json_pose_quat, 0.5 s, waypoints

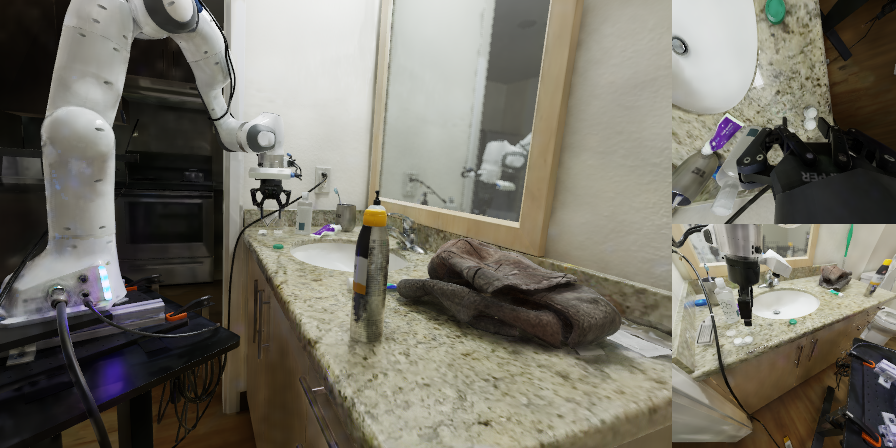R 569 51 75, 9 6 -99, -63 78 -1, 59. Camera -241 -822 242, 80 58 -15, 59 -80 5
{"arm": {"position": [0.569, 0.051, 0.075], "rotation": [0.053, -0.332, 0.942, 0.016], "gripper": 0.059}}

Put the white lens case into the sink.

{"arm": {"position": [0.564, 0.083, 0.066], "rotation": [0.039, -0.373, 0.927, 0.015]}}
